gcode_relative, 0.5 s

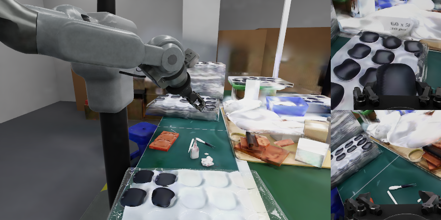R 364 -116 275, 20 79 -58, 77 -49 -41, 89. L 196 535 212, 77 6 -63, 16 -98 10, 73. Camera 388 -819 473, -17 94 -31, 98 18 0

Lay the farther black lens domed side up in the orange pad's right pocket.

T1 G91 G1 X-11.4 Y73.6 Z20.1 A15.4 B14.6 C4.8 S89.4
T2 G91 G1 X24.7 Y-99.9 Z54.9 A2.8 B-20.8 C-15.2 S62.9
